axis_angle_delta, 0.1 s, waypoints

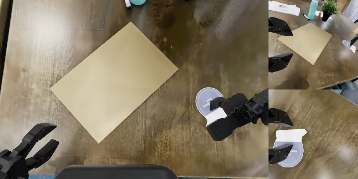R 255 -348 18, 0 -1 -100, 86 51 0, 57. L 191 181 126, 60 -47 -65, -73 2 -69, 55. Camera 152 -15 860, 22 -5 -97, -1 -100 5

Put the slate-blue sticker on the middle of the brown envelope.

right position: -0.4 0.6 -0.4; rotation: 0.22 0.86 0.47 0.3; gripper: 5.6
left position: 0.1 0.0 -0.1; rotation: -0.23 0.14 0.96 0.2; gripper: 5.6
